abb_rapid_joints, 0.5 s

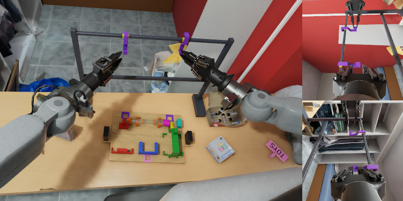R joints 13 21 -68 122 -12 -17 16, 552 -50 325, 77 64 0, 0 0 100, 16. L joints 149 10 -95 -113 14 -5 -21, 550 173 317, 73 -68 0, 0 0 -100, 33. Camera 15 232 873, 53 -20 -83, -16 -98 14
T_ROB_R: MoveAbsJ [12.9,21.0,-67.9,121.5,-12.5,-16.5,15.6], vmax, fine, tool0;
T_ROB_R: g_MoveTo 16.4;
T_ROB_L: MoveAbsJ [148.6,10.3,-95.3,-113.3,14.2,-4.6,-21.4], vmax, fine, tool0;
T_ROB_L: g_MoveTo 32.8;

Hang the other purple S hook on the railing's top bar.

T_ROB_R: MoveAbsJ [11.9,21.4,-68.5,120.9,-13.1,-16.5,16.7], vmax, fine, tool0;
T_ROB_R: g_MoveTo 0.8;
T_ROB_L: g_MoveTo 34.3;
